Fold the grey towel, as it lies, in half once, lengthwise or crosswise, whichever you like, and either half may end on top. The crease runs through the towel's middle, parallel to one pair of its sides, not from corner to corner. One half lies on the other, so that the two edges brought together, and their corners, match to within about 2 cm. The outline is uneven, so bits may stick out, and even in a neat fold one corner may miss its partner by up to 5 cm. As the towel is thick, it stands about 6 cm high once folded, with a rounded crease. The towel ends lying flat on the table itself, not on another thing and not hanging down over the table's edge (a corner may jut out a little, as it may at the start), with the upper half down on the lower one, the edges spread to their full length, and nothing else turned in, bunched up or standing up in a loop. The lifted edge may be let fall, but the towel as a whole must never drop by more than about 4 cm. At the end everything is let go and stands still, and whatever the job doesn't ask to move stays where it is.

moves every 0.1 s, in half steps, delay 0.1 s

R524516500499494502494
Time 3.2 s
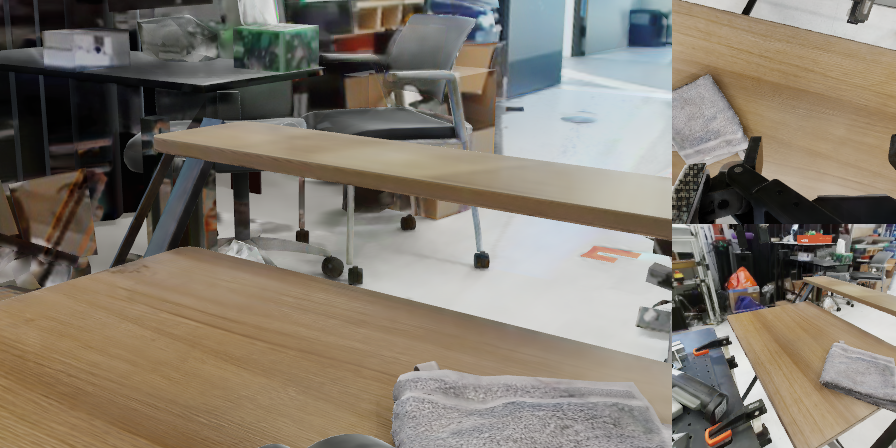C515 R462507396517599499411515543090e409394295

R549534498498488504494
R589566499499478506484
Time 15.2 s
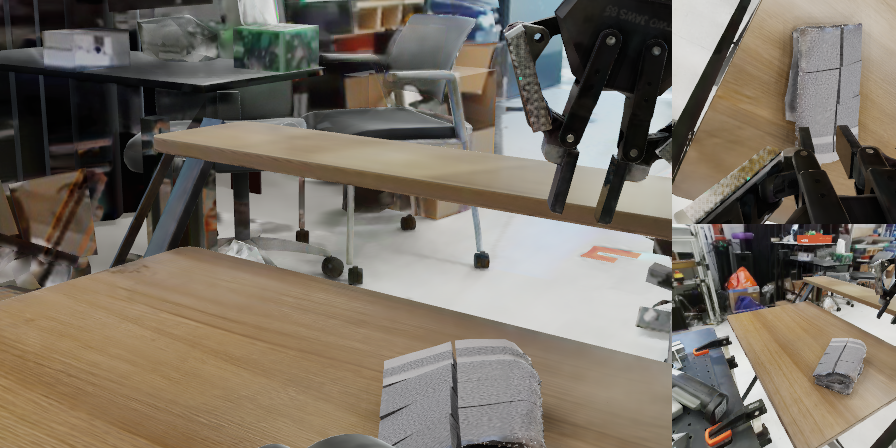C515 R537535394479598503403478514023e465422325

R505506502
R506504505
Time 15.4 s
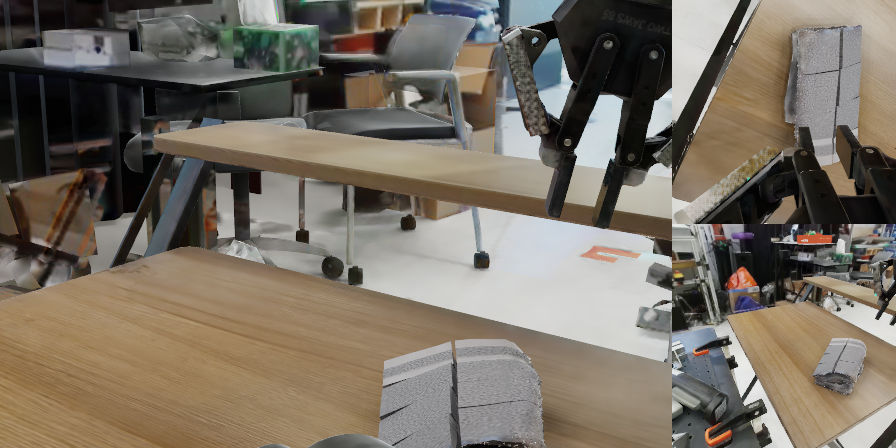C515 R537535394479598503403478514023e465421325

R506504505
R506504507
R506504505
R506504505
R506502505
R505502504
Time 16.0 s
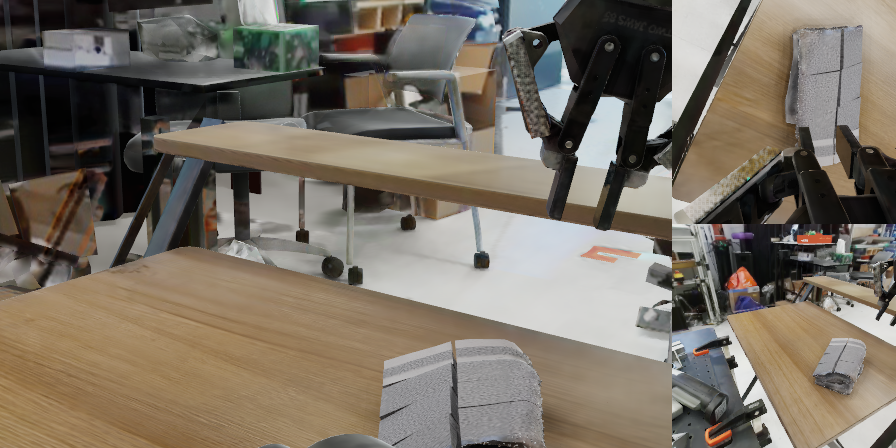C515 R537535394479598503403478514023e465422325

R503502503
hold
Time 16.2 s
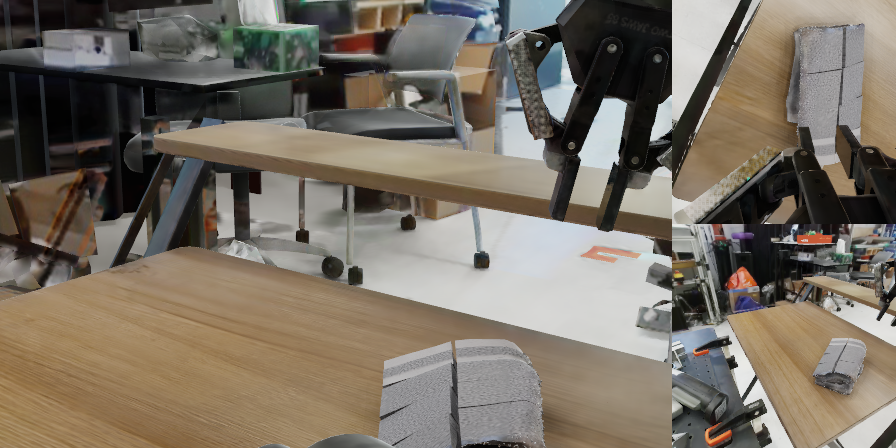C515 R538536394479598503403478514023e465422325

hold
hold
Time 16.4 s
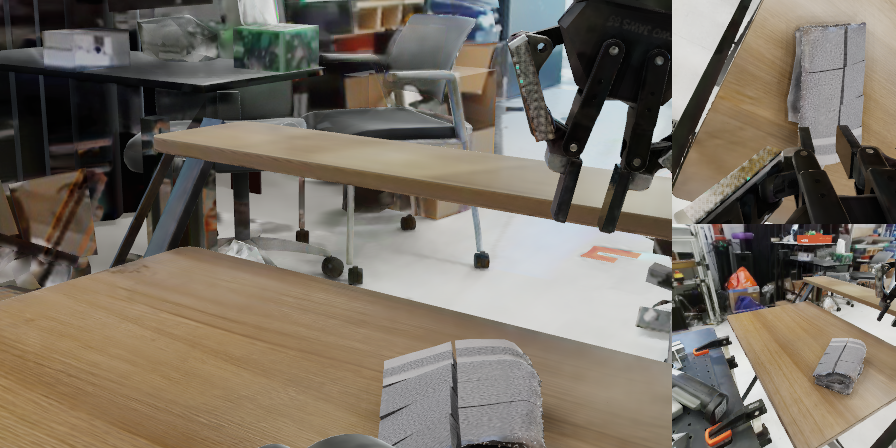C515 R538536394479598503403478514023e465422325

hold
R497498501
R496498500
R496498500
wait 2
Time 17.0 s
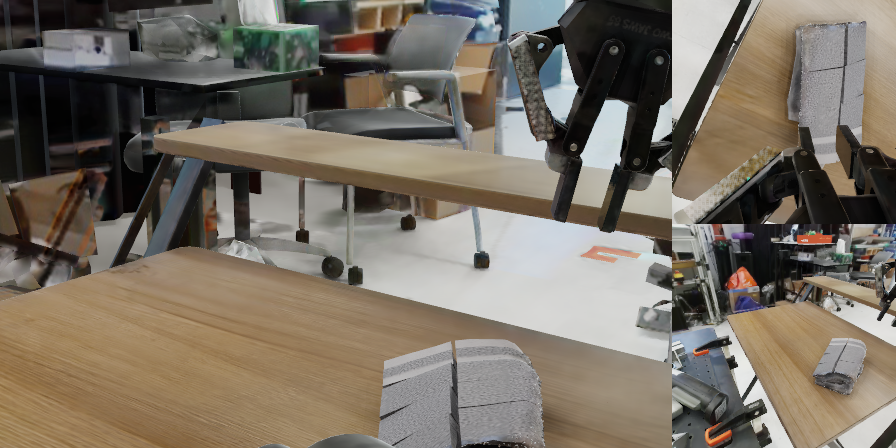C515 R538536395479598504403478514023e465422325

hold
hold
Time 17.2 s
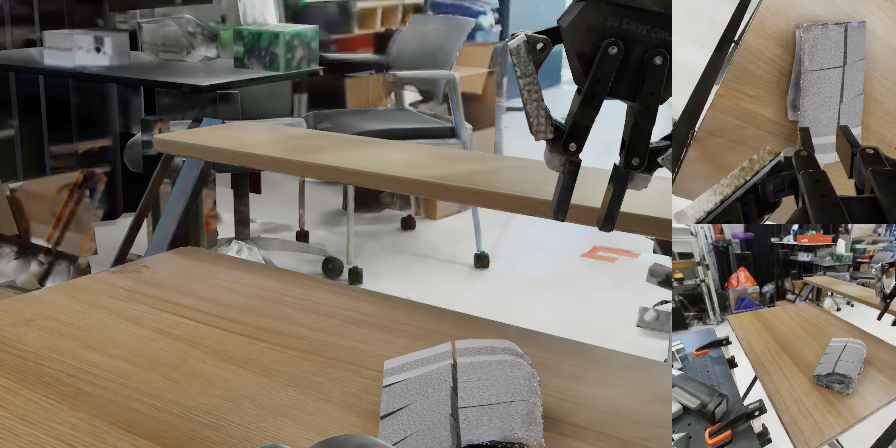C515 R538536395479598504403478514023e465422325

R499498497
R499498497
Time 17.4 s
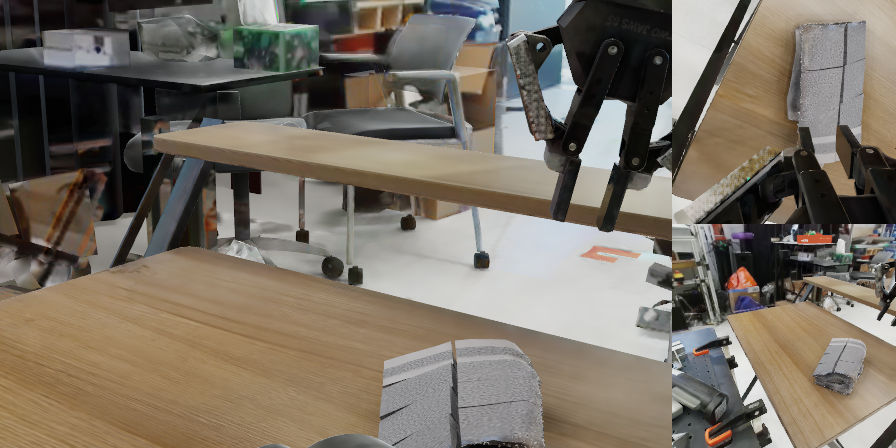C515 R538536395479598504403478514023e465422325

R499498497
R499498497
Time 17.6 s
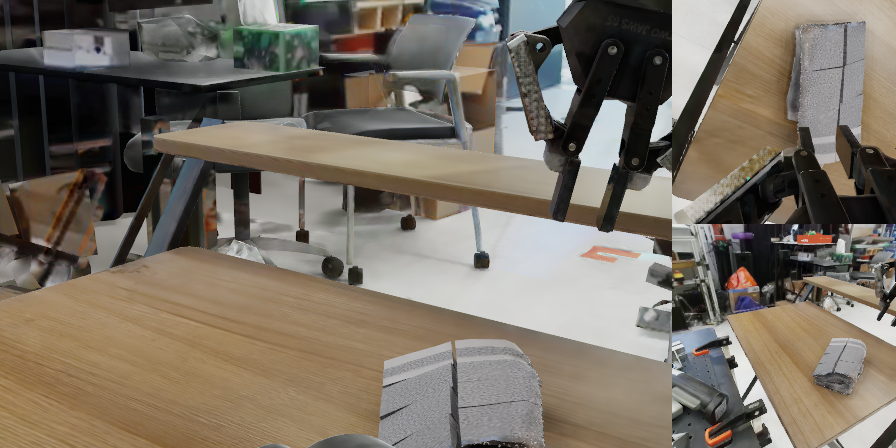C515 R538536395479598503403478514023e465422325

done
